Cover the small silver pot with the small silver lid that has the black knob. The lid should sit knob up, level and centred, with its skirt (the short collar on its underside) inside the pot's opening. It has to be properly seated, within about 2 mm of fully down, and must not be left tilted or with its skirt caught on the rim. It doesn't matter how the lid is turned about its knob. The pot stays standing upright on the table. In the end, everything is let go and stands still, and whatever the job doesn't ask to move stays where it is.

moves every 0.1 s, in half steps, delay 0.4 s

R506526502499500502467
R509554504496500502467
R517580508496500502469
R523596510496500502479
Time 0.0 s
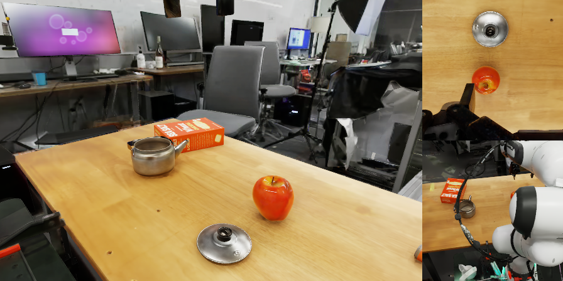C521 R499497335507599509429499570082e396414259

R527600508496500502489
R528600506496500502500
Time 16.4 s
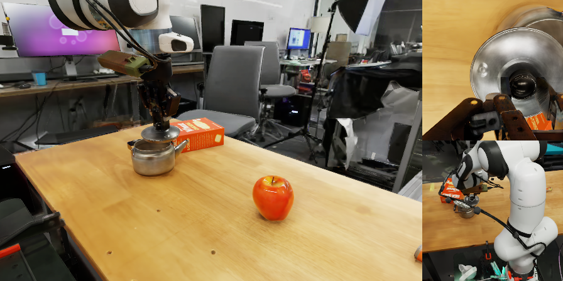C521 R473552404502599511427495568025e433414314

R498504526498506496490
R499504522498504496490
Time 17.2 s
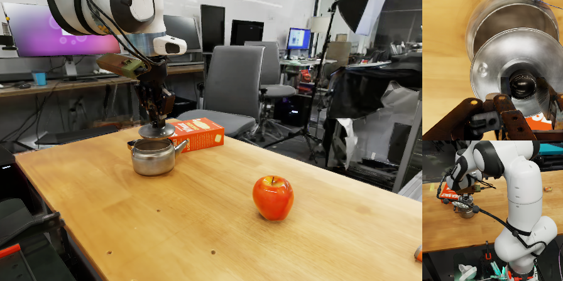C521 R469554413503599512427494568025e434417320

R503498510
R504498508
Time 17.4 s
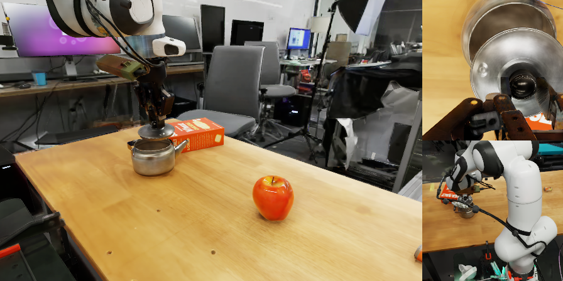C521 R468554414503599513427494568025e434417320

R504496508
R505496506
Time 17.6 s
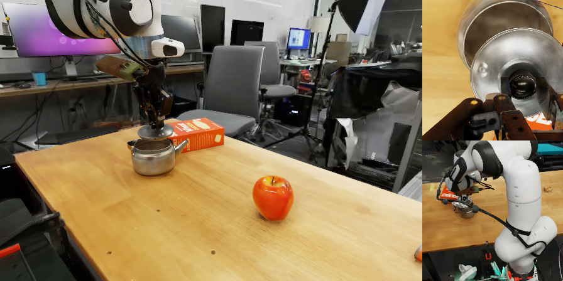C521 R468555415504599513427494568025e434418321

R504498505
hold
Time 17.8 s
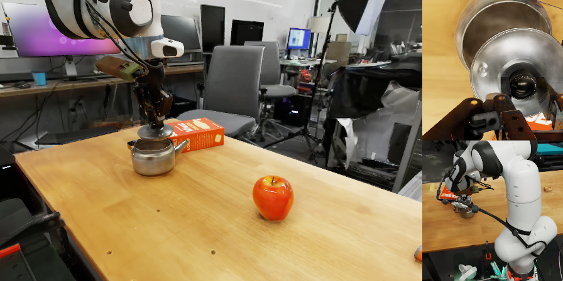C521 R468555415504599513427494568025e434418321

hold
R502500497
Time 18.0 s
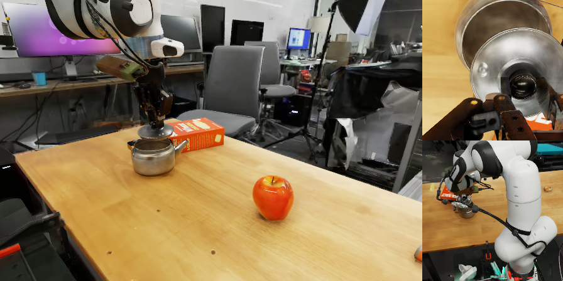C521 R468555415504599513427494568025e434418321

R502498497
hold
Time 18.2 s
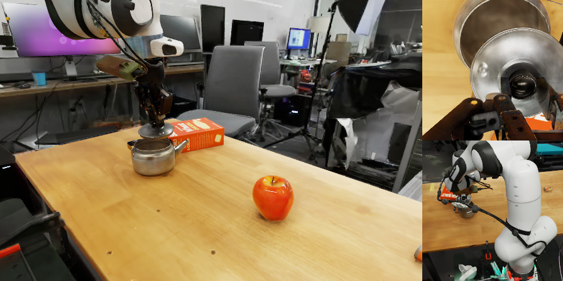C521 R468554416505599513427495569025e434418322

hold
hold
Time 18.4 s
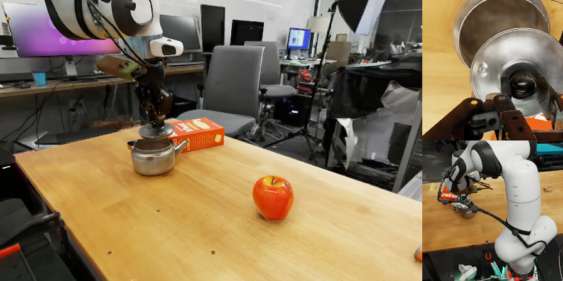C521 R468555416505599512428495569025e434418322

hold
hold
